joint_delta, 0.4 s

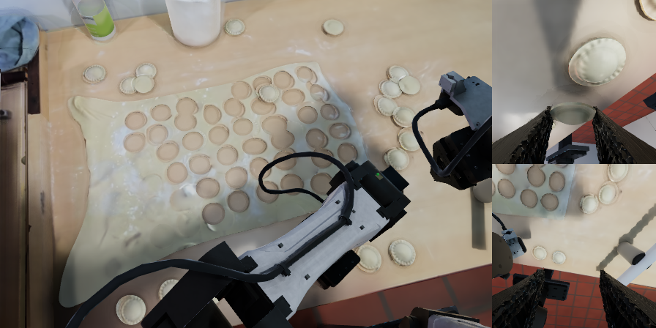R joints -23 82 83 -87 -3 -33, 229 -312 201, 9 3 -100, 18 -98 -1, 63. L joints -63 128 101 -79 4 -2, 152 -96 32, -20 22 -96, -87 -49 7, 45. Camera 94 23 696, 37 -8 -92, -21 -98 0

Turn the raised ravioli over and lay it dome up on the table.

R499502502492503500500 L501513510457471485497
